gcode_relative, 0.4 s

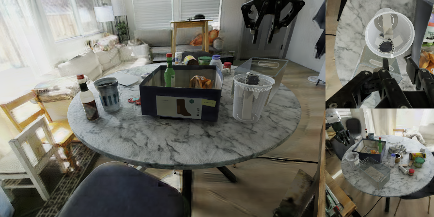R 369 8 262, 8 -19 -98, 93 36 0, 33. Camera 245 569 339, 59 -64 -49, -76 -65 -6

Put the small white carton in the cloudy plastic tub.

M2
